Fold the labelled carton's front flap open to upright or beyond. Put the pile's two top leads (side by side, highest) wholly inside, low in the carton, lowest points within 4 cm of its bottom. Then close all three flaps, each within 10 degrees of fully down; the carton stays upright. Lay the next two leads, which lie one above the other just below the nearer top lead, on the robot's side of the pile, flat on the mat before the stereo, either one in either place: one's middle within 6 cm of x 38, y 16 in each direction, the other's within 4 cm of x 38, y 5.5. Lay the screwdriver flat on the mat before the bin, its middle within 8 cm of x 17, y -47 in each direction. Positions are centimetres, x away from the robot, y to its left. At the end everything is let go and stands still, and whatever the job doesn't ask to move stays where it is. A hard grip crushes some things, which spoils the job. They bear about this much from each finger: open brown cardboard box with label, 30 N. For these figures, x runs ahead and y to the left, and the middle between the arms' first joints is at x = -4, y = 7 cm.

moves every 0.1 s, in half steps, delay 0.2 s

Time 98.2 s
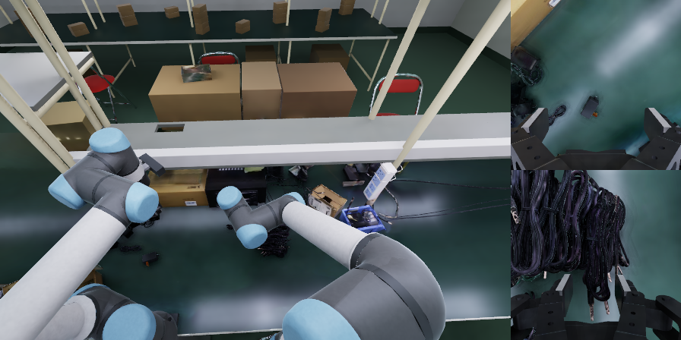C548 R500715352531595500502500400039 L409664355500600501578501437085

R500504500500500500461
R500500500500500500461
R499498501500500500475
R499498501500500500482
R499500501501500501482
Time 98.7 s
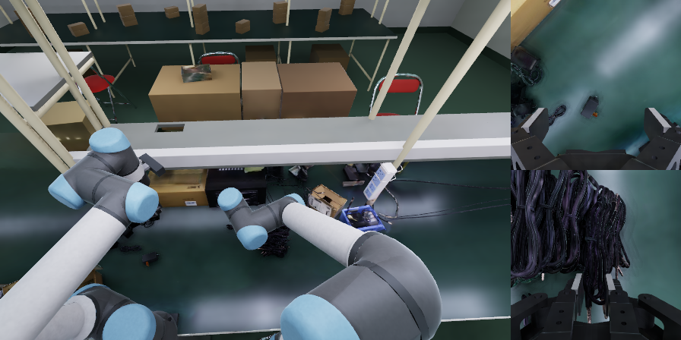C548 R501717351531595500502500400018 L409664355500600501578501437085

R500500500501500501482
hold
hold
hold
hold
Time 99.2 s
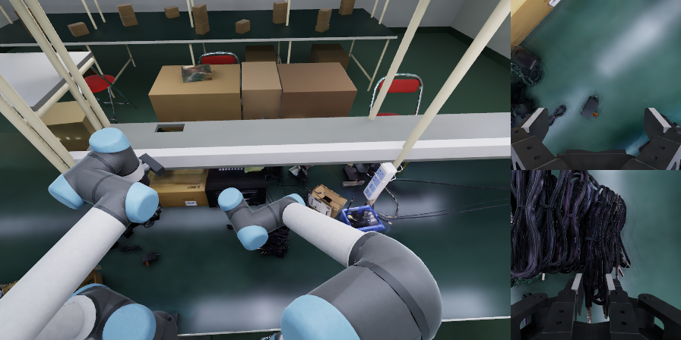C548 R501717352531595501502500400018 L409664355500600501578501437085

R499488499
R496476496
R494476497
R494478497
R494478497
R494482497
R496490498
